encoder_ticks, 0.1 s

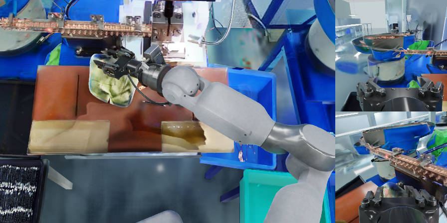R joints -12 38 -30 92 73 -17 -1, 676 -107 87, 74 57 -35, 56 -82 -15, 44. L joints 76 -45 -49 -122 -49 34 8, 534 307 158, 92 -29 -26, -31 -95 -1, 88. Camera 146 -63 866, 34 -20 -92, -37 -93 7
1906,2482,1702,3094,2880,1859,2042,44,2908,1536,1496,662,1491,2433,2138,88

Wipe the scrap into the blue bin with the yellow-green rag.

1897,2468,1704,3107,2884,1865,2048,38,2908,1536,1496,662,1491,2433,2138,88
